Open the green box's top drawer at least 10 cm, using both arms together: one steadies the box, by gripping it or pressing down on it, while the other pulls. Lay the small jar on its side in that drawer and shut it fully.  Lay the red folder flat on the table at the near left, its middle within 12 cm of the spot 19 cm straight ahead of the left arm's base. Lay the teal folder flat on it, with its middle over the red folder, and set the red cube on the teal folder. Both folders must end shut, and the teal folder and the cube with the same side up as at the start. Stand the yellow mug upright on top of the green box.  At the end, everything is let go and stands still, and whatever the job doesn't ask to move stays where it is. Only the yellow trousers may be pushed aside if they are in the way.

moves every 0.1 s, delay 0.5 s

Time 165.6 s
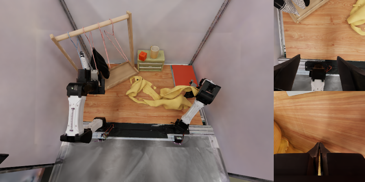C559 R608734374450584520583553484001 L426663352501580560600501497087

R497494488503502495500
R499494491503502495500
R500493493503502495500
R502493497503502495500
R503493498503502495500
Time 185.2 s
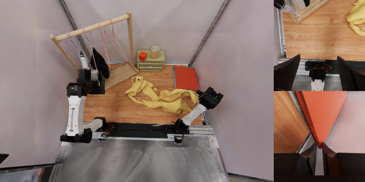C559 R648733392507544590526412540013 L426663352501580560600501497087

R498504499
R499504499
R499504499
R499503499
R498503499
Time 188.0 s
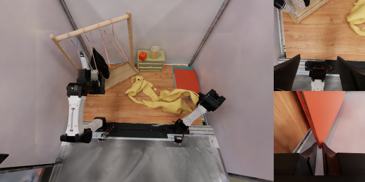C559 R648732385505542590524412540013 L426663352501580560600501497087

R496502500
R497502500
R498502500
hold
hold
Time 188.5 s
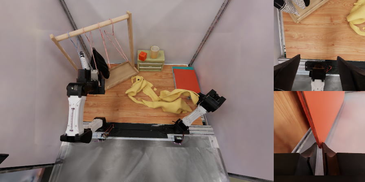C559 R647731384503543590523412541013 L426663352501580560600501497087

hold
R500502501500502500514
R500503501
R500504501500504500513
R505500503501505497500
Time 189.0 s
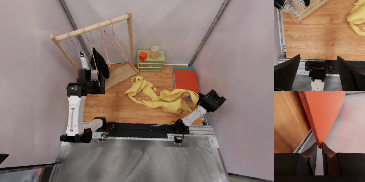C559 R646731384501543590524412541013 L426663352501580560600501497087

R507500504501506495514
R510500504501506494514
R513500504501506493510
R513501502500506493500
R512502501499506494500
R512503501499506494500
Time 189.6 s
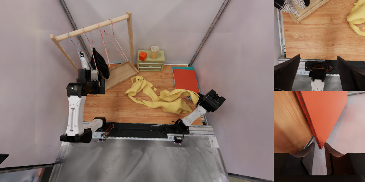C559 R644733383499544590529414542027 L426663352501580560600501497087

R512502501499506494500
R512502501500505494500
R510500500500504495500
R507499500500502497500
R504498500
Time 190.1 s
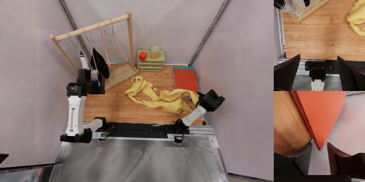C559 R643732384500543590529414541039 L426663352501580560600501497087

R501498500
hold
hold
hold
hold
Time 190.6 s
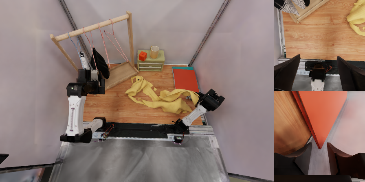C559 R646733384507544590527413540039 L426663352501580560600501497087

hold
R500498501
hold
R499498501
R499498501
R499499506
R500499510
R500499513
R501500514
R500503511
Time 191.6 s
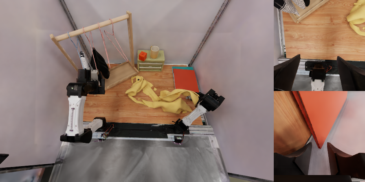C559 R646733384507544590527413541039 L426663352501580560600501497087

R501505510
R502505511499502502500
R502505512
R502504509
R502504506499503501500
R502504503499503501500
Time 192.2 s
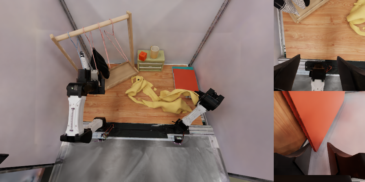C559 R646732387506543590524412540039 L426663352501580560600501497087

R502504503
R503503502
R503503502
R503503502
R502502501
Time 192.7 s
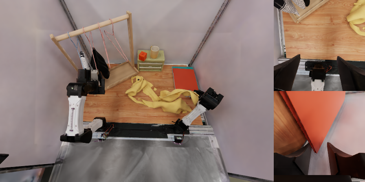C559 R646732390506543590524412541039 L426663352501580560600501497087

R502501500
hold
hold
hold
hold
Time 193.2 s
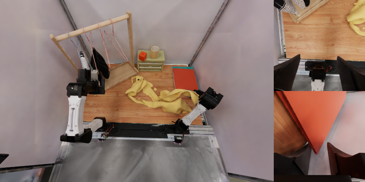C559 R646733390506544590526412541039 L426663352501580560600501497087

hold
hold
hold
R500500501
R500501503
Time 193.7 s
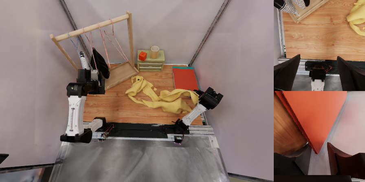C559 R647733391507544590526413541039 L426663352501580560600501497087

R501501504
R501501505
R500500504
R499500503
R499500502
R499500502
R499500502
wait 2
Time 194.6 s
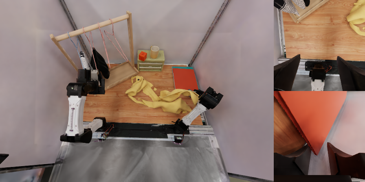C559 R647733391507544590526412541039 L426663352501580560600501497087

hold
R498495499501498498481
R497492498502497495481
R496487498503496493476
R495485497504495492486
R493483496504494493483
R491482495504494494488
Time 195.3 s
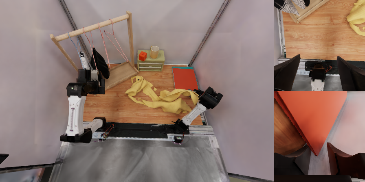C559 R647734392507544590526413541037 L426663352501580560600501497087

R490476494504493495484
R488473493505493496486
R488469491505493497487
R488468489505493499488
R489469486505493501489
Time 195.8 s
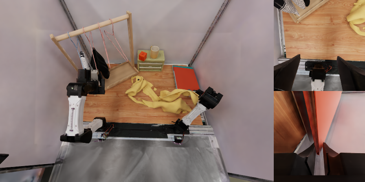C559 R648730393509540591516409538016 L426663352501580560600501497087

R490471485504494502491
R490471485503494502493
R490465488505494501493
R490453493507494500493
R491444497510494498493
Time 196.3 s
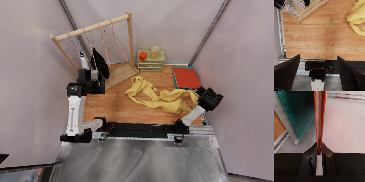C559 R647717394507530595503405530009 L426663352501580560600501497087

R492432503513494498493
R493421508515495497493
R495412509515495497493
R496423508513496496493
R495420506513496496493
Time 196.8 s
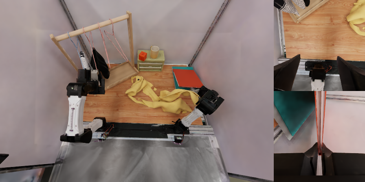C559 R646709391504529596504404529007 L426663352501580560600501497087

R491417503510496497493
R490410501508496498493
R490420500508496497493
R489414497509497497493
R488417495507497498493
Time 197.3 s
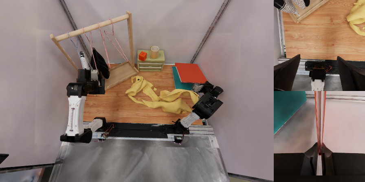C559 R647691392505521598504402521007 L426663352501580560600501497087

R488413494505497500493
R489424494506497498493
R487418492507497497493
R487442492505497498493
R489458493504497499493
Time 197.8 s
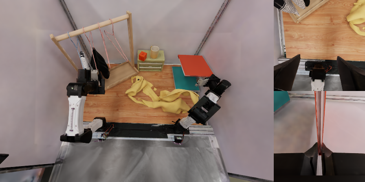C559 R647670393505516599502401516007 L426663352501580560600501497087

R490469493505498498493
R490474493505498498493
R490472493506498497493
R491469494507498496493
R491469494507498495493
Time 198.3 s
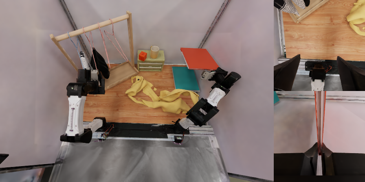C559 R647651394504516599503401516007 L426663352501580560600501497087

R493473496506498495493
R496481499505498496493
R500489501503499497493
R503497501
R505502501
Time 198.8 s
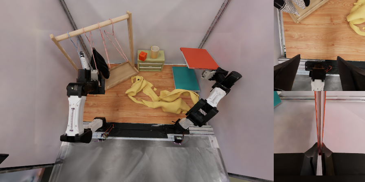C559 R645649393504517599505402517007 L426663352501580560600501497087

R505503501
R504503501
R505504500
R504504500
R504505500
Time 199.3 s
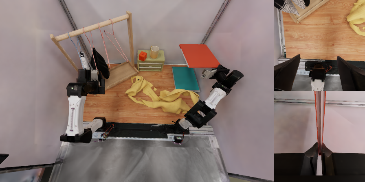C559 R642643392501511599501401511007 L426663352501580560600501497087

R504504500
R504504500
R504504501
R503504500
R501502500
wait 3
